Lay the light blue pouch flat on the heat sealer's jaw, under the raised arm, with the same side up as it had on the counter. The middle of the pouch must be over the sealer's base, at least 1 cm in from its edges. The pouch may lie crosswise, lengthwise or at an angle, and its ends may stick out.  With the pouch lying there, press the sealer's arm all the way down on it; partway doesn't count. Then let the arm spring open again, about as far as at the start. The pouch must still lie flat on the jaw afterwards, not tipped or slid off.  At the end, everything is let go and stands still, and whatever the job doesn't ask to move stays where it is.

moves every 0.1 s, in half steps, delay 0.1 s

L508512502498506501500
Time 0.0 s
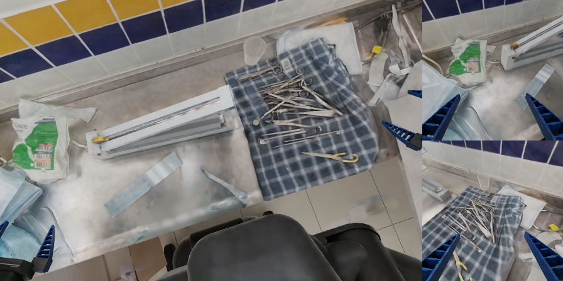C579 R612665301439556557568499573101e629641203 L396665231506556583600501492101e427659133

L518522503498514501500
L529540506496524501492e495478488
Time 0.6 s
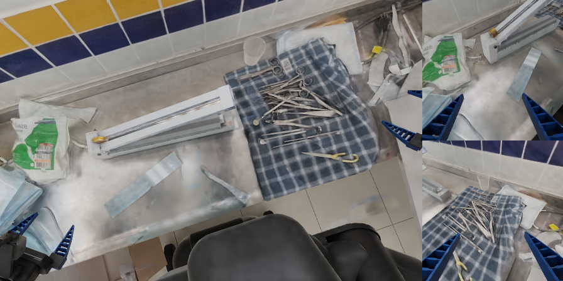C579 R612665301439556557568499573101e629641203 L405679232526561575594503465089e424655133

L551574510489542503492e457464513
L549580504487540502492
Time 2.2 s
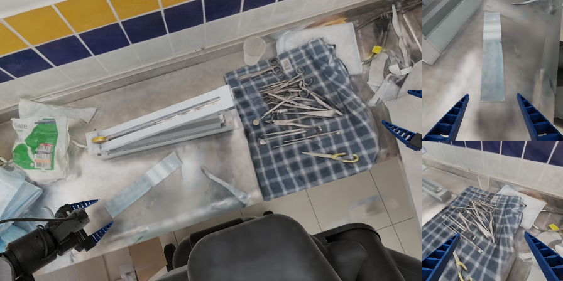C579 R612665301439556557568499573101e629641203 L422711236555571544563500422072e407649147

L511544512
L507534506e498508508
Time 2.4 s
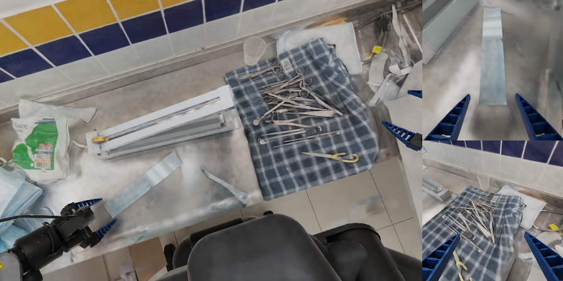C579 R612665301439556557568499573101e629641203 L423716237555571544563500422069e407651147

L503522503e498502506
L500514500
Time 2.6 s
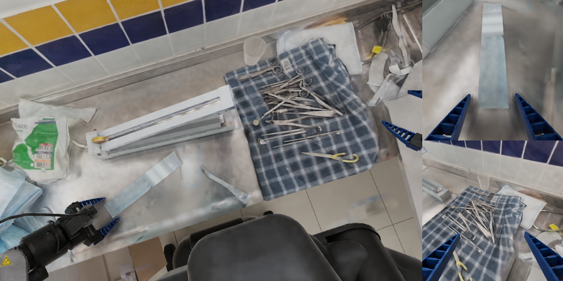C579 R612665301439556557568499573101e629641203 L423717237555570544563500422069e407652148

L499510502
L499506502
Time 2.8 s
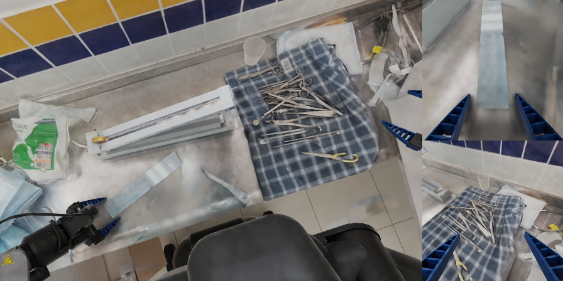C579 R612665301439556557568499573101e629641203 L424719238555570545563500422068e407652148

L500506500
L499506498
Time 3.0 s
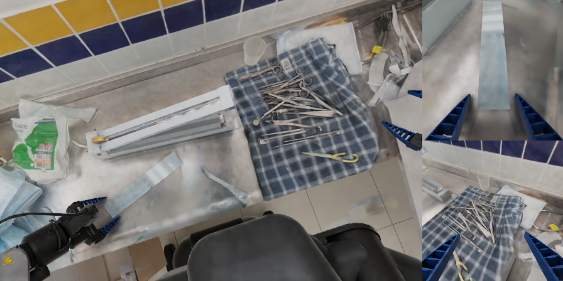C579 R612665301439556557568499573101e629641203 L424719238556570545563500422068e407652148

L499506498
L499504498
L499504498
L499506498
L499506498
L499506498
L499506498
L499504498
L499504498
L499506498
L499506498499500502470
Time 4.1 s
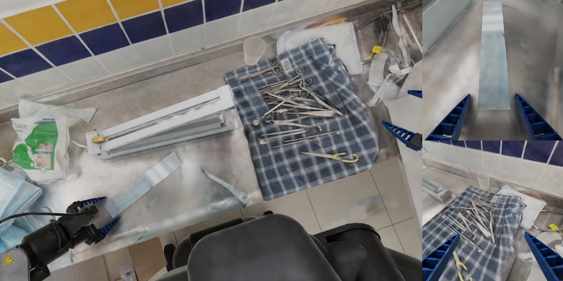C579 R612665301439556557568499573101e629641203 L424719238556570545563500422068e407652149

L499506498499500502470
L499504498499500502482
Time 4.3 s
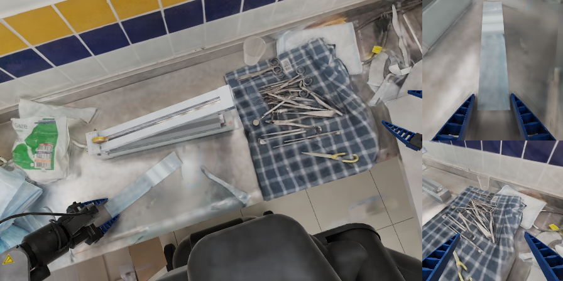C579 R612665301439556557568499573101e629641203 L424719238556570545563500422052e407652148

L497504497499500502490
L497504497499500502490
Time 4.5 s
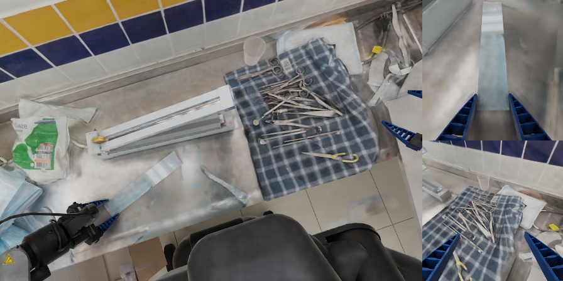C579 R612665301439556557568499573101e629641203 L424719238555570545563500422049e407652148

L497504497498500501490
L499486498
L502468501
L515436515502504501490
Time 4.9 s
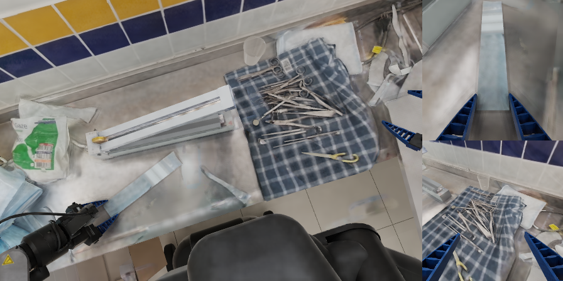C579 R612665301439556557568499573101e629641203 L424717238555571544563500422049e406651148

L524414524502508501490
L550420552502516501490
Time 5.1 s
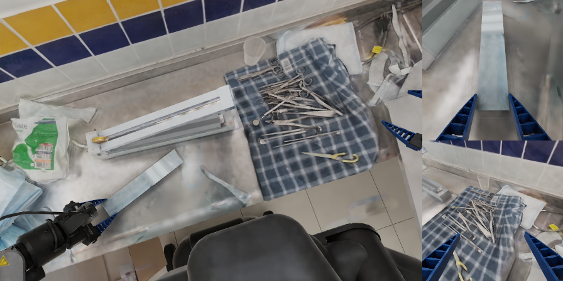C579 R612665301439556557568499573101e629641203 L425710239556571544562499422049e404648149

L572432575502524501490
L579448579502526501490
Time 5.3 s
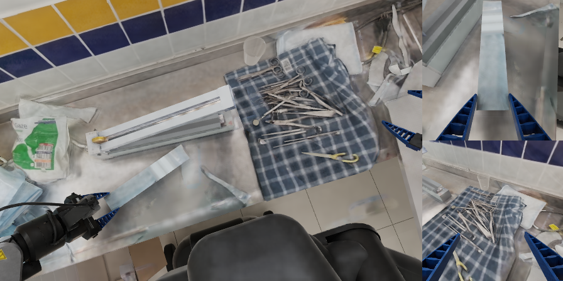C579 R612665301439556557568499573101e629641203 L431702245558571540557499418049e400645155

L573464573502524501490
L554478553502518501490
